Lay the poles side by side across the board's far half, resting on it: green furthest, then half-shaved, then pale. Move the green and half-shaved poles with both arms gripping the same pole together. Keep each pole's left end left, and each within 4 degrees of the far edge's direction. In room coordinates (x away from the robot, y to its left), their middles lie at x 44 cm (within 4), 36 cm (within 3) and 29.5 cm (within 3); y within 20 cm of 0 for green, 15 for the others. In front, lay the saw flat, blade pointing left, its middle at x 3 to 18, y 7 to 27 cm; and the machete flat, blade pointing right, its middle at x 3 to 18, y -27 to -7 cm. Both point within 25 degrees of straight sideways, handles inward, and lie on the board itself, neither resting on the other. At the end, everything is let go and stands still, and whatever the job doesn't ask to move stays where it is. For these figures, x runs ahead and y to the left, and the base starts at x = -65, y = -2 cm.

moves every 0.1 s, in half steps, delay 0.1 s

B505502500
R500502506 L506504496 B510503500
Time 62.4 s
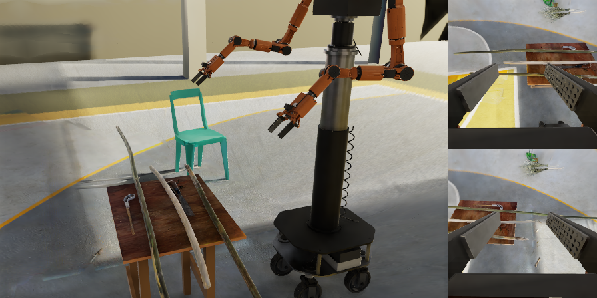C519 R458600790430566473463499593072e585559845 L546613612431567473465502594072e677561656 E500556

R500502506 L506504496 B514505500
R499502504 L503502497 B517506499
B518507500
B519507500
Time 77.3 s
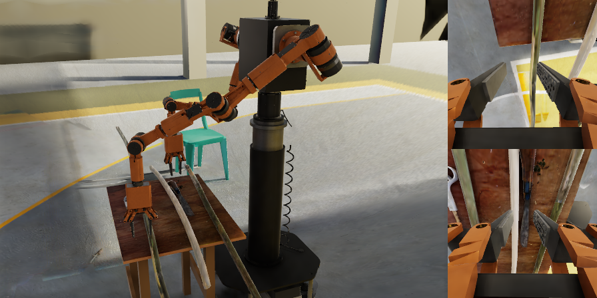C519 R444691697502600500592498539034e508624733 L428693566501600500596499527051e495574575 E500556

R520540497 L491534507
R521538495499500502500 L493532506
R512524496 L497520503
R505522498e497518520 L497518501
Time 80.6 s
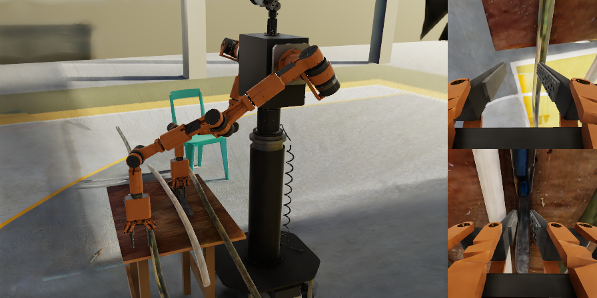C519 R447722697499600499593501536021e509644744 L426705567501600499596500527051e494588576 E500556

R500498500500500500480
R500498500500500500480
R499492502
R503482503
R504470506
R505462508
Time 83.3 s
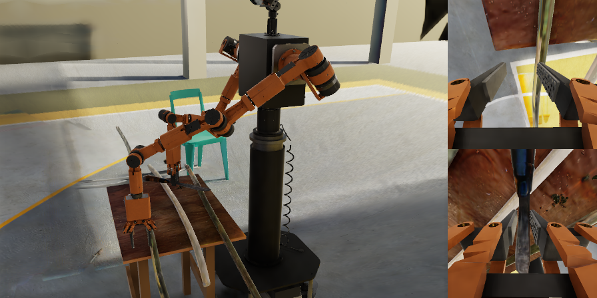C519 R440707705501600499534501594021e491643758 L426705567501600499596500527051e494588576 E500556

R480498503500466500490
R480498503500466500490
R481500504500466500490
R483500504500466500490
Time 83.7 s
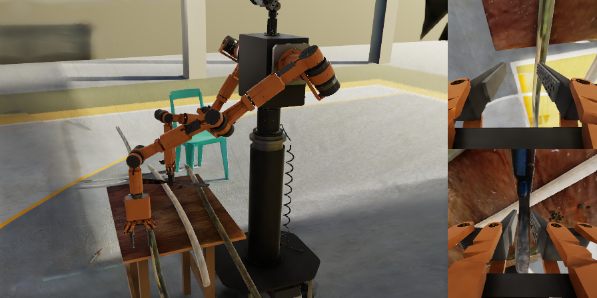C519 R435707706501600499507501600021e485641761 L426705567501600499596500527051e494588576 E500556

R485498505500466500490
R487498506500466500490
R489500506500466500490e488494508
R491500507500464500490e490496509
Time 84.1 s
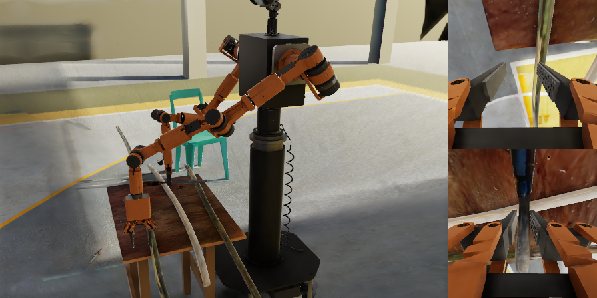C519 R433707707502600499479501598021e481640764 L426705567501600499596500527051e494588576 E500556

R495498507500464500490
R497498507500466500490
R499500508500466500490
R500500511499466502490
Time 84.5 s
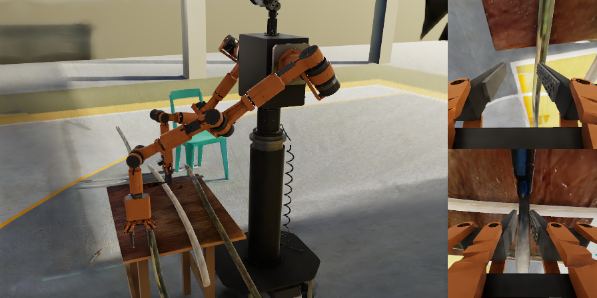C519 R432707709502600499453502588021e478639767 L426705567501600499596500527051e494588576 E500556

R504500512499466502490
R506500513502466501490
R510500512502466501490
R512500513500466500490
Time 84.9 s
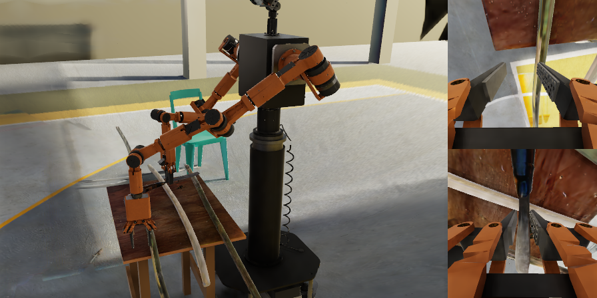C519 R433708711501600500431501572021e477638772 L426705567501600499596500527051e494588576 E500556

R512500513500466500490
R513500516500464500490
R515500516500464500490
R515500516500466500490
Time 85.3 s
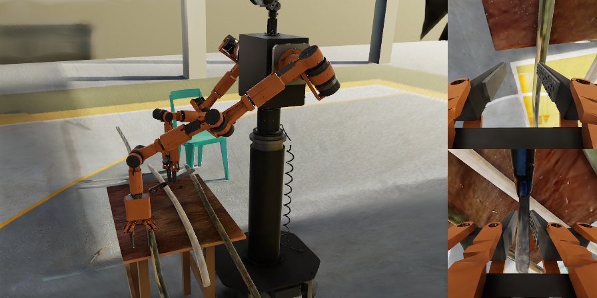C519 R436708715502600500414501550021e476637777 L426705567501600499596500527051e494588576 E500556

R516500515500466500490
R515502516500466500490
R515502516500466500490
R515502516501466498490
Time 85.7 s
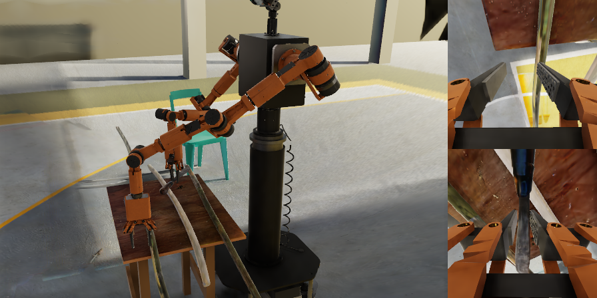C519 R439708718502600500403502525021e476636783 L426705567501600499596500527051e494588576 E500556

R514504514500464500490
R512506513500466500490
R512508513500466500490
R511510511500464500490
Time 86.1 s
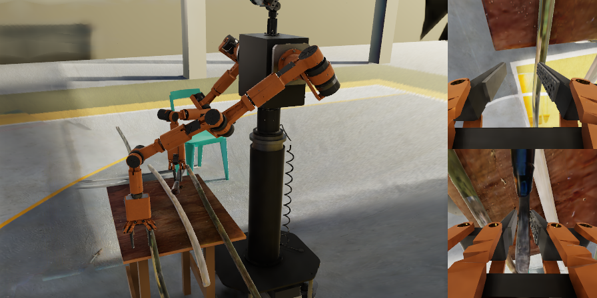C519 R442709721502600500400502498021e475635788 L426705567501600499596500527051e494588576 E500556

R507510509500466500490
R508510507500466500490
R504520506500470500490
R503530503500478500490
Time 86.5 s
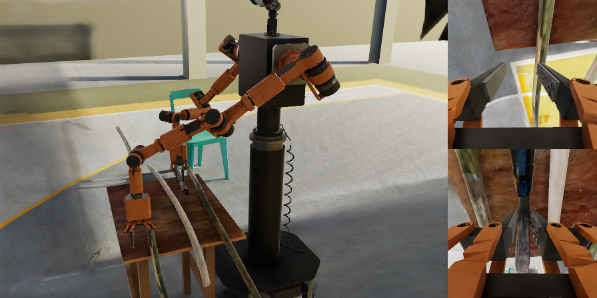C519 R444712723502600500404502471021e474633792 L426705567501600499596500527051e494588576 E500556

R502528501500488500490
R500522500
R500518500
R500516500
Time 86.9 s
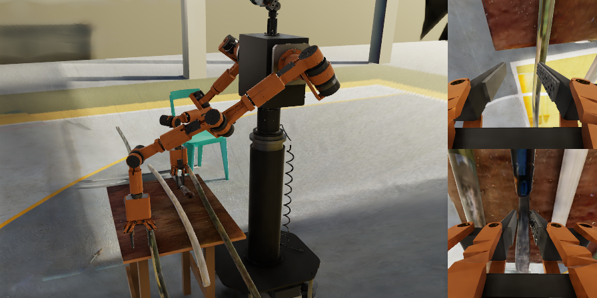C519 R444718724502600501407502464021e475633793 L426705567501600499596500527051e494588576 E500556

R500512500
R501510498
R501510498
R500510500
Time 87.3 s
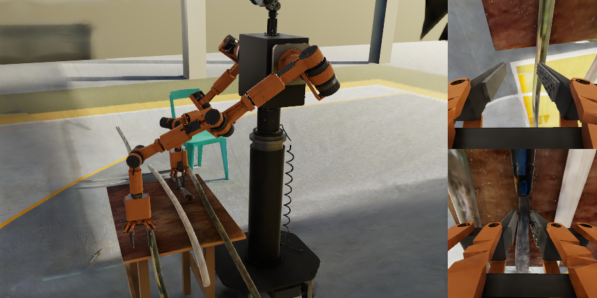C519 R444720724502600501407502464021e475634793 L426705567501600499596500527051e494588576 E500556

R500506500
R501504498500500500523
R500502500500500500523
R500500500500500500520
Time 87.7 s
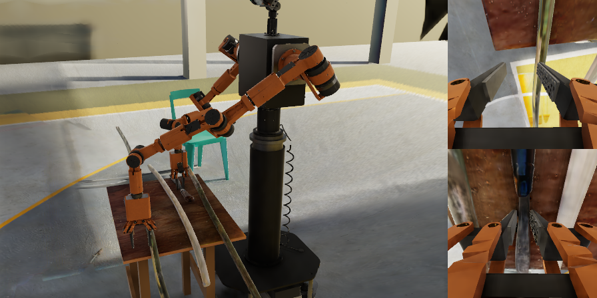C519 R444722724502600501407502464029e476634792 L426705567501600499596500527051e494588576 E500556

R501500498500500500505
hold
hold
R500480500
R500462500
